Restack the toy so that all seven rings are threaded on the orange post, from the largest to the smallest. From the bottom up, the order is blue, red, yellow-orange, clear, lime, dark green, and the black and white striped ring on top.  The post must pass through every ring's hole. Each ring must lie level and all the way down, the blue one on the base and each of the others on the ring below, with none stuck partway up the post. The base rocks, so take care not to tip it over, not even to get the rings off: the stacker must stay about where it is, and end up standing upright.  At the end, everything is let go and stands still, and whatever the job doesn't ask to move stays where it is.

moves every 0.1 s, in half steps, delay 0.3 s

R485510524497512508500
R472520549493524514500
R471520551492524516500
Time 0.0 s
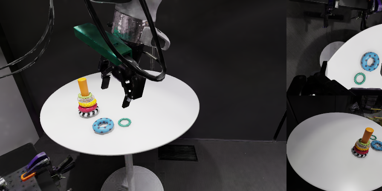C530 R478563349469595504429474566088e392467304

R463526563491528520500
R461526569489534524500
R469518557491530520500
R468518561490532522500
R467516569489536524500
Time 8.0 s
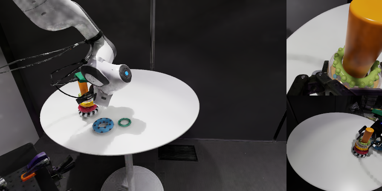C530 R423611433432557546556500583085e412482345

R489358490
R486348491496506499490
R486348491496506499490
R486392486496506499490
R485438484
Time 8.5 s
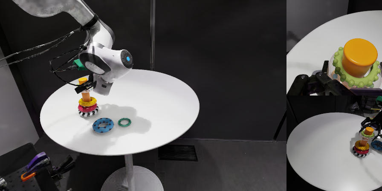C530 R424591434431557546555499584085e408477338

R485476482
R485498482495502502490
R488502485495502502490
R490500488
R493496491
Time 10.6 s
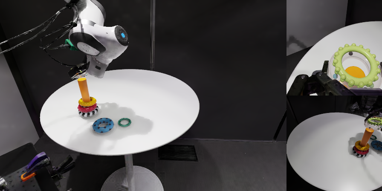C530 R422578432432557546556500583085e401471327

R477486403
R475480393
R473478392506498500490
R472494394506498500490
R472512399506498500490
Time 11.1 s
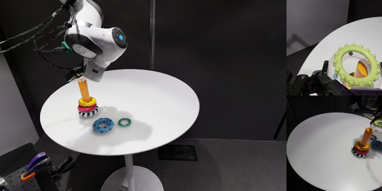C530 R421579421433559545557502582085e398470322

R475524410506498500490
R481548436506498500490
R490568458507498498490
R495582477507498498490
R500592489507498498490
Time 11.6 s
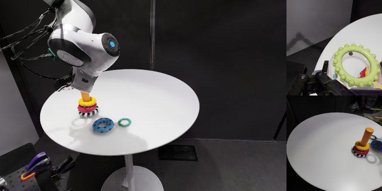C530 R417582405433559545557503582085e394468314

R504598499508500501490
R505602504508500501490
R506604506508500503490
R506606508506500502490
R506604513506500500490
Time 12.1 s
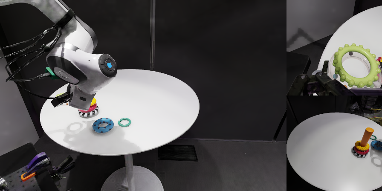C530 R415597400433559545556502583085e398469320

R508598518506500500490
R508588520506500500490
R510576520506500500490
R510564520506500500490
R508552520509500499490
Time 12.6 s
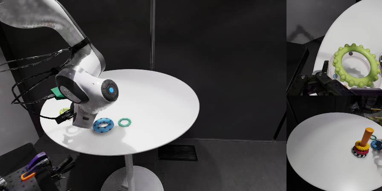C530 R415615398432559544556502583085e407475332

R508542518509502499490
R508534518509502499490
R507530517507502498490
R507528517507502498490
R507526517506502500490
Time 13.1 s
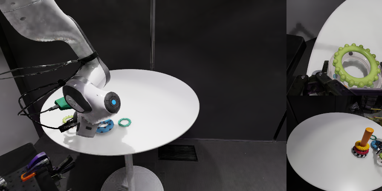C530 R415624399432559544556502583085e413480339

R507524517506502500490
R507524517506502500490
R505518517509502499490
R505514515509502499490
R505510515509502499514
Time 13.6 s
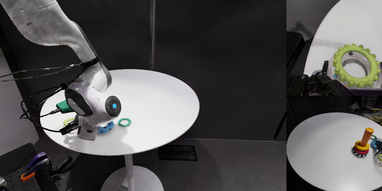C530 R415627399432559544556503583085e415482341

R505508515507502498500
R507506515507502498500
R505506515507502498500
R505506510506502500500
R504506506
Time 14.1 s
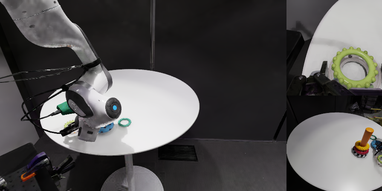C530 R415628399432559544556502583088e416483343

R504506501
R504502501
hold
R499496502
R497496501
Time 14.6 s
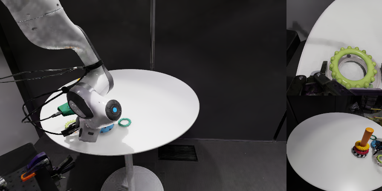C530 R416630400433558546557500582088e417483343

R496496501
R496496499
R498496499
R498496499
R498496499
R498496499
R498496499
R498496499
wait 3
R510450491
R519402483
R525380494
R526374505
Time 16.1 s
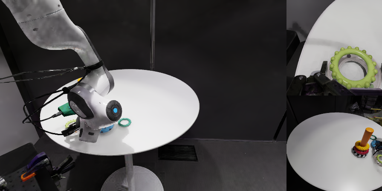C530 R416629401432557547557499582088e416482341

R528406529
R532442548
R531474549494496500500
R530494564491496501500
R526504571491494501500
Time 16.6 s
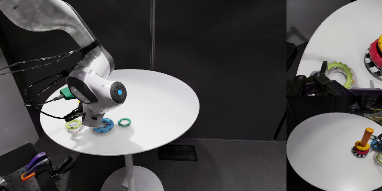C530 R423610406434556549558497581088e410476334

R522510574491494501500
R515516554493494502500
R510518548493494502500
R508518543493496502500
R509516541493496502500
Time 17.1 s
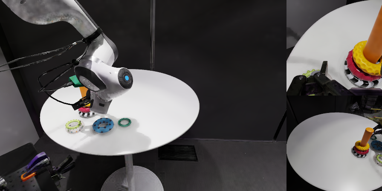C530 R427606418434557549558497581088e411477336

R505514540493498502500
R504512536493498502500
R504512531495498502500
R503512529
R503514529
